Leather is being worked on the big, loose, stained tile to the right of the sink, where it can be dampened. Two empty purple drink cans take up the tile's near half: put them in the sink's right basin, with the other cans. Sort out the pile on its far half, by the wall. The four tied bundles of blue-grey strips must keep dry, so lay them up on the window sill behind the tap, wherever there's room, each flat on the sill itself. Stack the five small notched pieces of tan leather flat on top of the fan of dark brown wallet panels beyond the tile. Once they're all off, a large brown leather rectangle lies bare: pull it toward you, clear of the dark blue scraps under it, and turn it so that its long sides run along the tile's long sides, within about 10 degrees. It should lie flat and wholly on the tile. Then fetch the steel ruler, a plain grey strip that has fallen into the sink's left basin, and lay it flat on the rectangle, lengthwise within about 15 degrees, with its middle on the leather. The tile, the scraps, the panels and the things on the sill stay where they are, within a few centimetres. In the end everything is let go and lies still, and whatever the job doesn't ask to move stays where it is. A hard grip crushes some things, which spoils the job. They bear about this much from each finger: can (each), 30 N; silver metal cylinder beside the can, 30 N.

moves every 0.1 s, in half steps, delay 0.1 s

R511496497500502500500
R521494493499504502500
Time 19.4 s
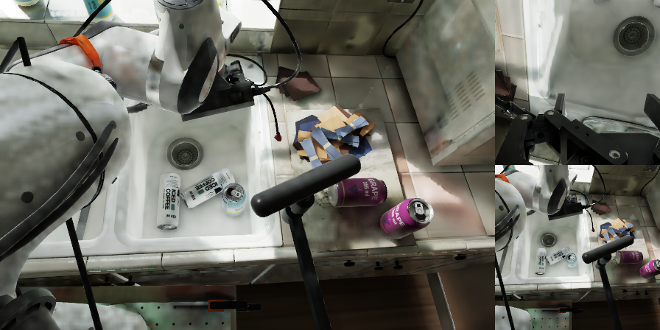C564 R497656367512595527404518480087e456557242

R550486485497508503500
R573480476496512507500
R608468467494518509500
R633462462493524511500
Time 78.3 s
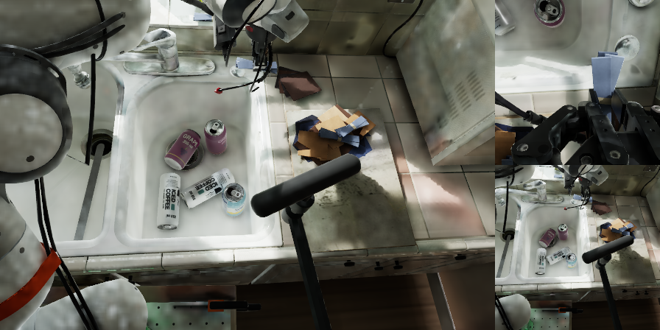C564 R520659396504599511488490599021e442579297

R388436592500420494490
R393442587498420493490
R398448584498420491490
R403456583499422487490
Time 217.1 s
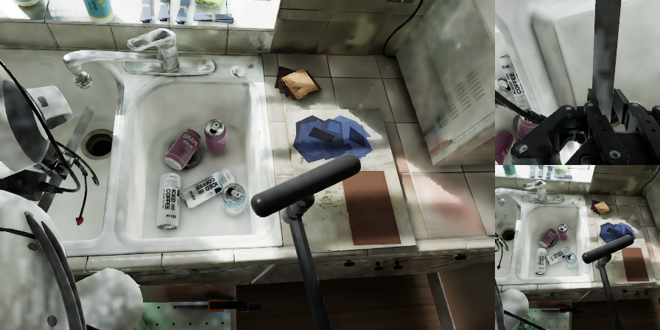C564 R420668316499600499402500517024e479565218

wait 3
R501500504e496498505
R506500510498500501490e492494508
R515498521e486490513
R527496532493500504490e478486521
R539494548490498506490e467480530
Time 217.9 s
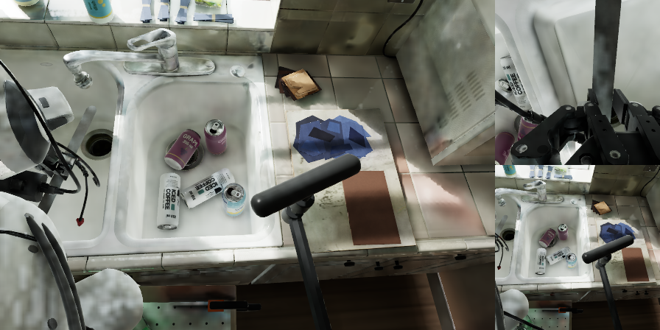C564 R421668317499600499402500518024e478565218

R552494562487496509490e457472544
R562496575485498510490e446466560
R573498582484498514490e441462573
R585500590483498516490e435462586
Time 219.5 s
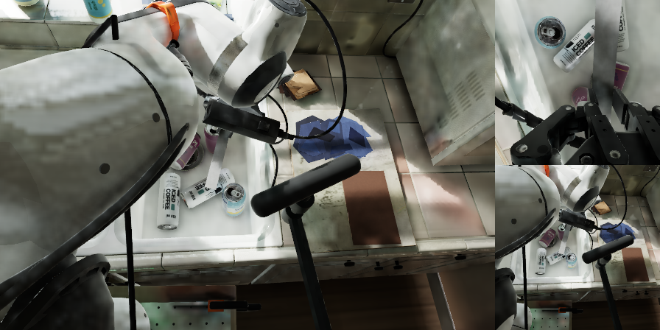C564 R509665347482598497403482518024e462559253

R737496484508488492490e519542628
R729492473508486488490e525546621
R720488462506484485490e531550614
R707486457503484482490e535554607
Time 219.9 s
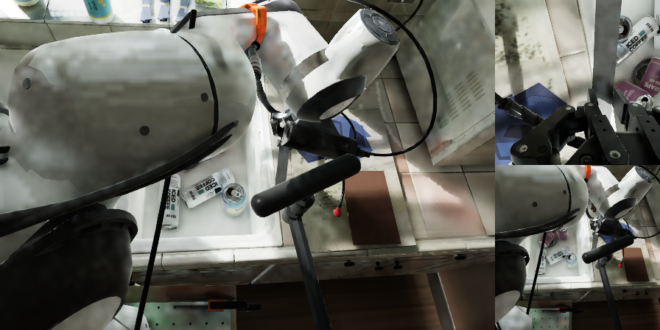C564 R543663340486599501402486513024e465562266

R691484453501482482490e538554597
R674482454500482484490e540556590
R655480457498482483490e540556581
R637480461498482485490e540554573
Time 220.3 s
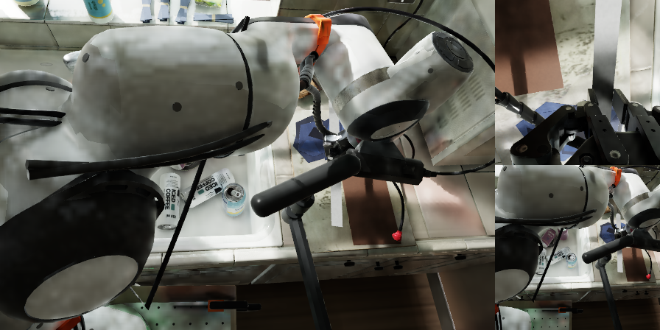C564 R570660329494600502400493507024e470567275

R619482468498482485490e537550564
R598484477497482487490e533546555
R578488486497484489490e527540547
R557492497498488493490e521534539
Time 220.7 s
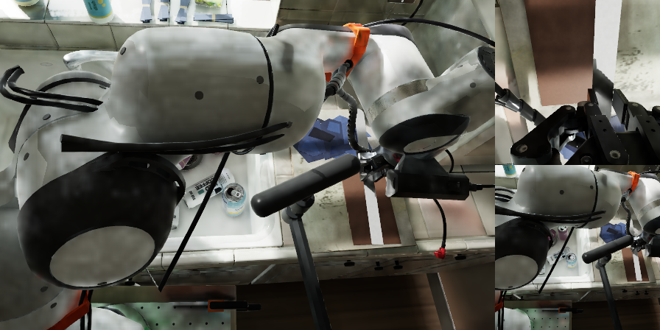C564 R585658321499600501400499501024e474571280

R539494509499490496490e514528533
R529496516501492496490
R522496518501494496490
R520496518501494496490
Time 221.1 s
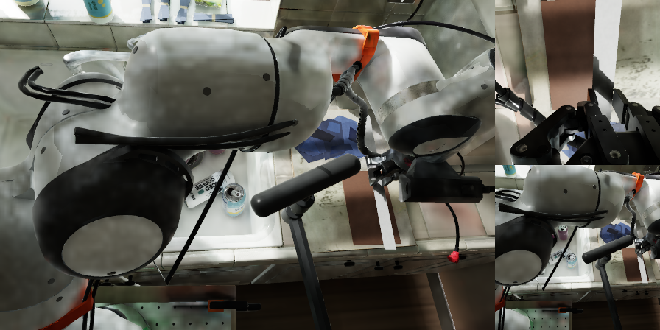C564 R589658319501600499400501498024e476573282

R521496516501494496490
R519496515501494496490
R517498513
R512500509
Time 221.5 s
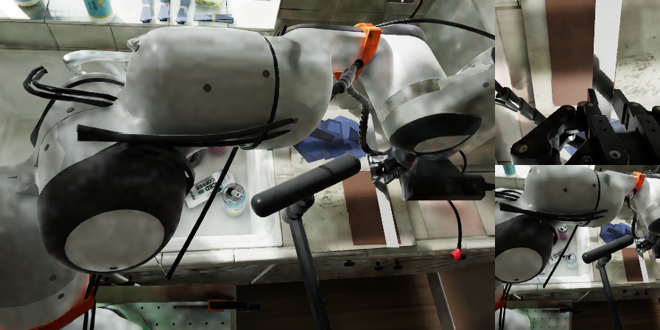C564 R590657320501600500400501497024e476574283

R507502506
R501500502
hold
R494496498
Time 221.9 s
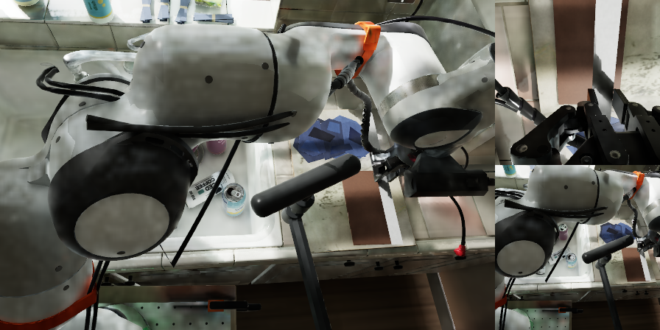C564 R592658321503600499400503496024e477576286

R494496498
R494498500
R494498500
R494500500
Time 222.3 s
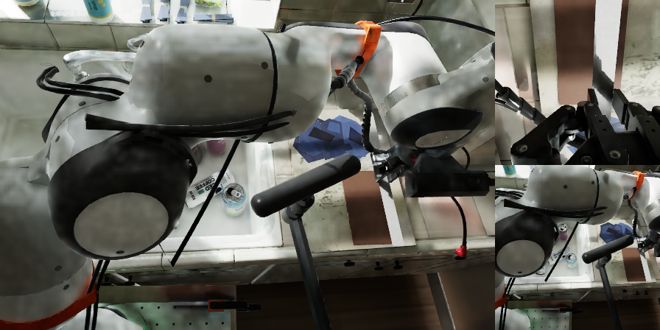C564 R592657321503600499400503496024e476576286

R494500500
R494500500
R494500500
R494500500
R494500498
R494500498
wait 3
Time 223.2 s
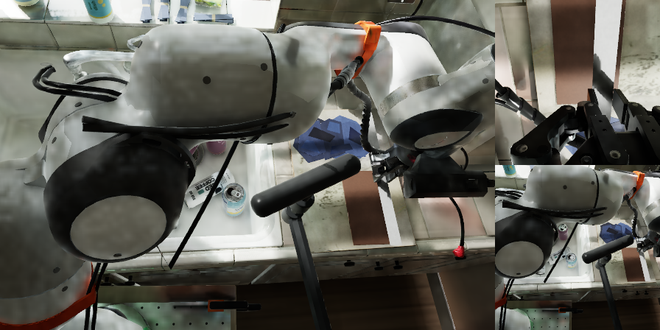C564 R591657321502600500400502496024e476575285

hold
R504500501
R504500501
R508496492
R513490481
R520508466500502500490
R528526452
R527554454500504500490
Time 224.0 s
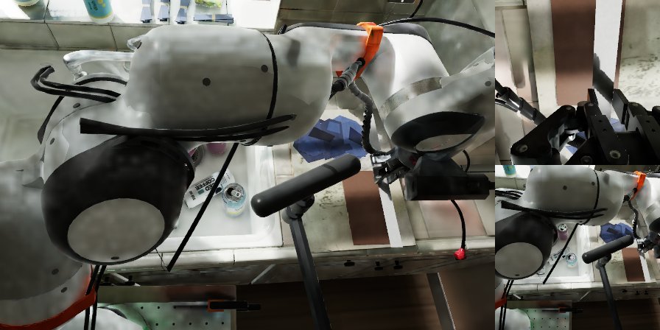C564 R592657319502600500400502496024e476575285

R525576461
R520584479
R519588491
R520580495
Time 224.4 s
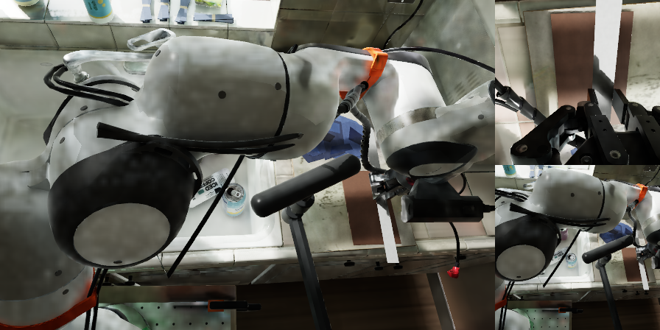C564 R593666314502600501400502498024e478576285

R522574496
R522564496
R522554496
R522542496
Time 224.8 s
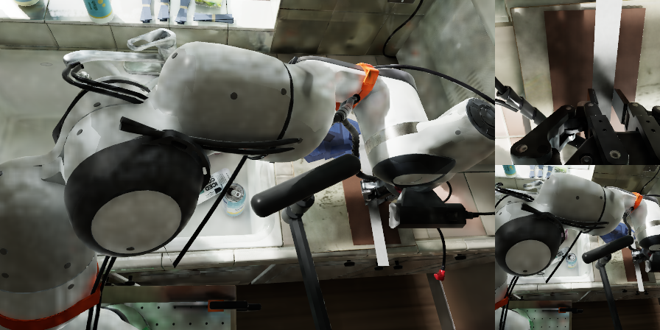C564 R593675314502600501400502498024e479578287

R522534496
R522526496
R520520495
R520516495
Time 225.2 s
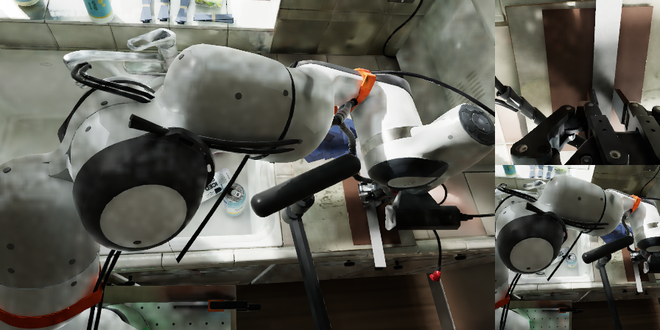C564 R593678314502600500400502498024e479579288

R520514495
R520514495
R520514495
R518514496
R515510498
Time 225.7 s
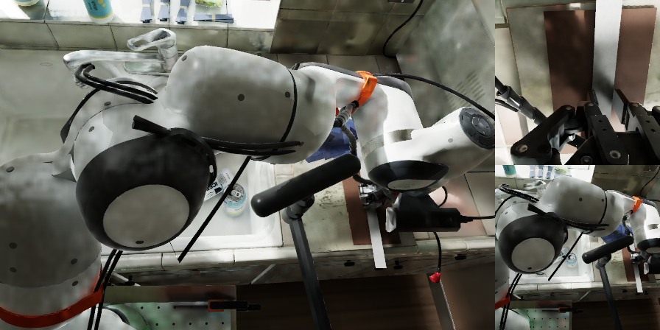C564 R594679313502600501400502498024e480580288

R512504503
R507498504
R503496505
R499496502
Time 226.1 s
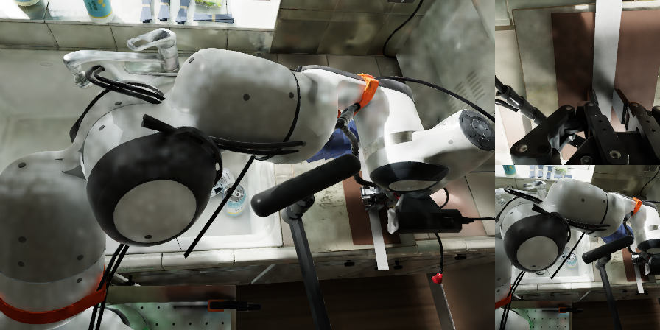C564 R596681313502600500400502498024e481581290

R496496499
R494498498
R494498498
R494498498
R494498498
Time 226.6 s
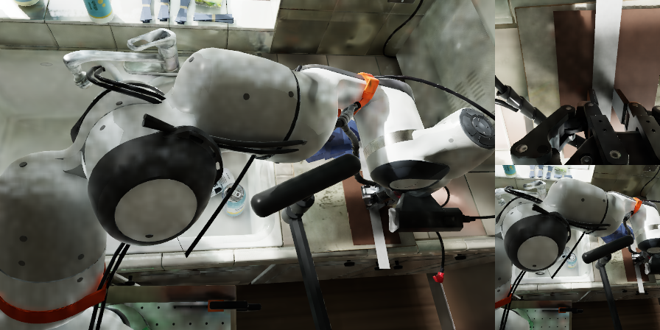C564 R596681313503600500400503498024e481582290

R496498499
R496496499
R498496499
R498496499
R498496499
R498496499
R498496499
R498496501
R498498501
R498498501
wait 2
R498500501500500500524
R498500501500500500524
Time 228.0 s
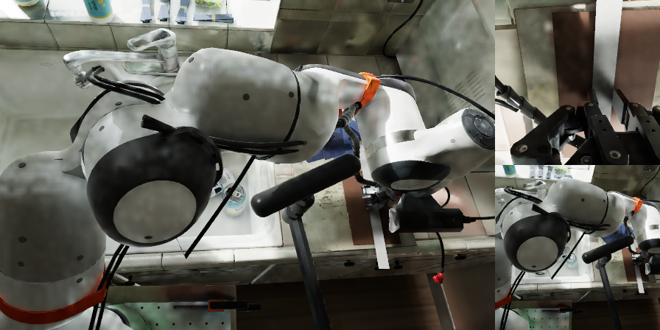C564 R596680313502600500400502498024e481581289

R498490501500500500524
R498480501500500500517
R496456505
R496432507
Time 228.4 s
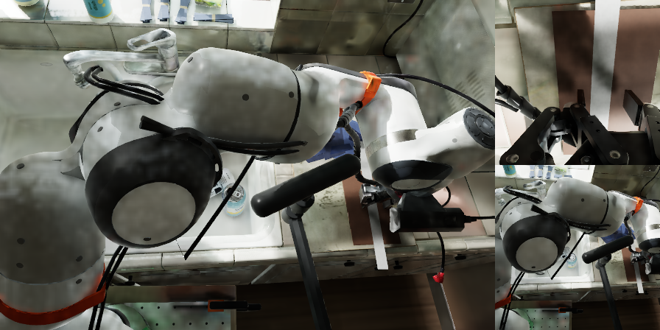C564 R596679313502600501400502498047e481581289

R493414517
R490404522
R488410528492500498500
R487420532490500497500
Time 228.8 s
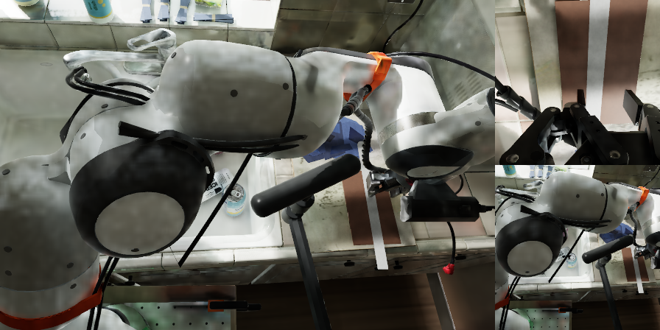C564 R595666317501600504400501498047e480578287

R488438530490500497500
R490452528488500497500
R492466523488500497500
R495474519488500497500
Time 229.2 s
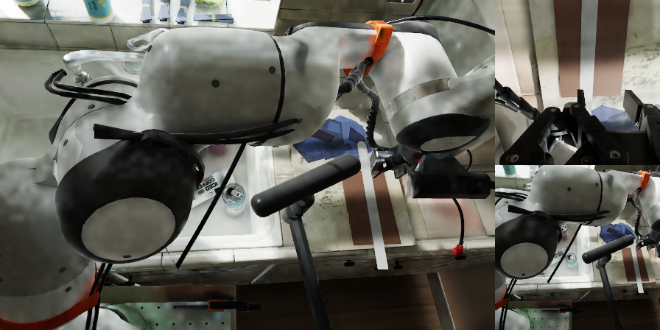C564 R593656324501600505400501498047e478576285

R497482512488500497500
R501488504488500497500
R503496497488500497500
R504500493488500497500
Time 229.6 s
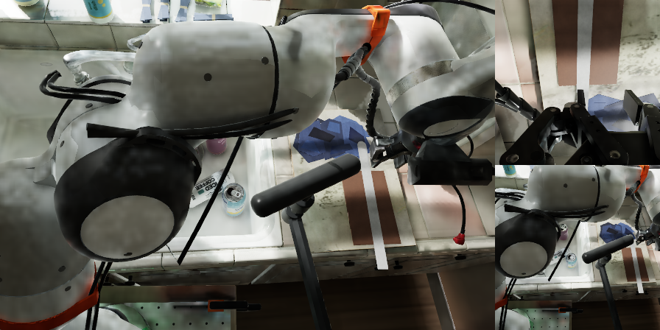C564 R591652328501600505400501497047e478576286

R505504491488502497500
R505504489488502497500
R505506489488500497500
R507506489489500495500
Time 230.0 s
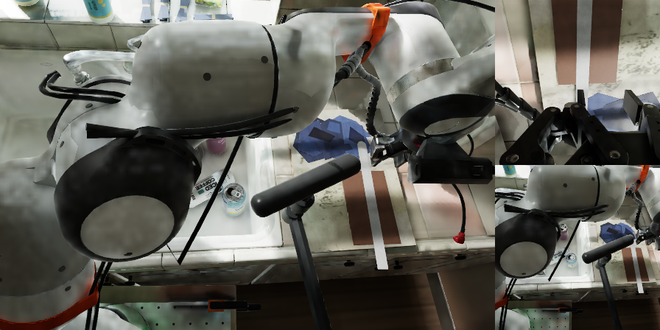C564 R591652327501600504400501498047e478576286

R505506495491500495500
R504504499495500496500
R506504502
R506504500
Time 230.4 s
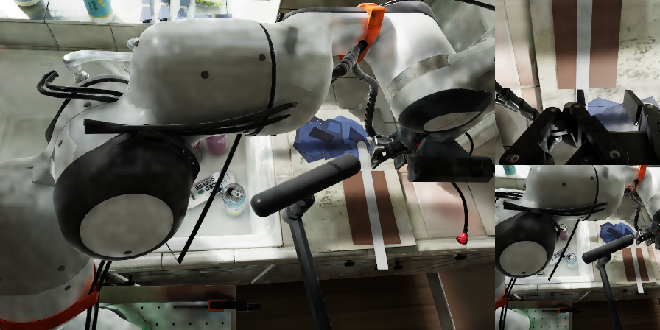C564 R591652327501600501400502498047e477576286

R509504498
R507504498
R504502499
hold
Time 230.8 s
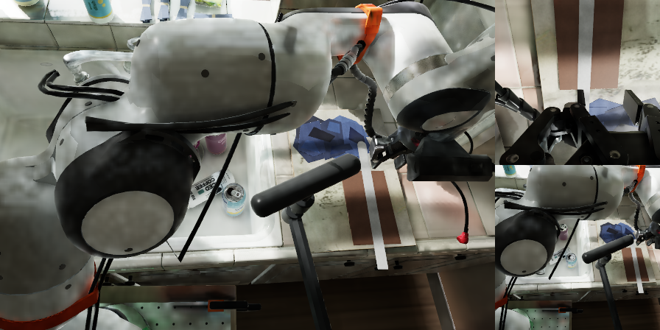C564 R592653327502600500400502497047e477577286

hold
hold
hold
hold
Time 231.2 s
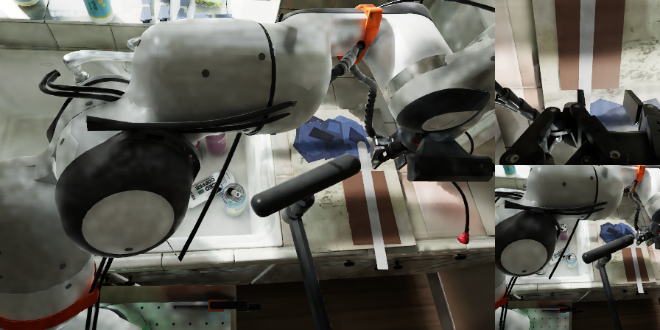C564 R592653327503600500400503498047e477577287

hold
hold
hold
hold
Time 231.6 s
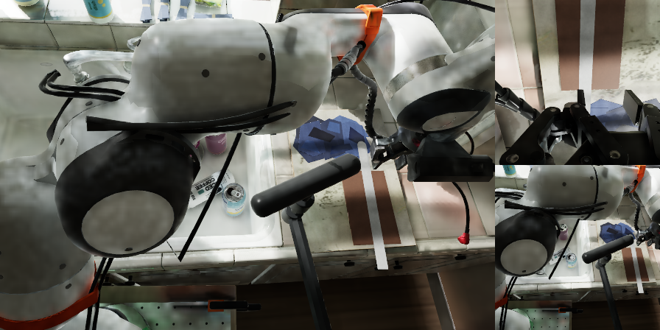C564 R592653326503600500400503498047e477577287

hold
hold
hold
hold
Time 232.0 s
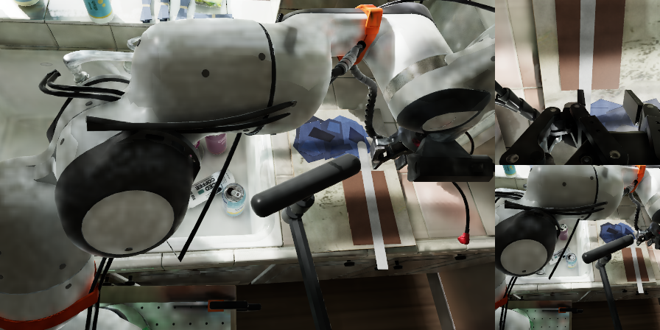C564 R592653326503600500400503498047e477577287

done
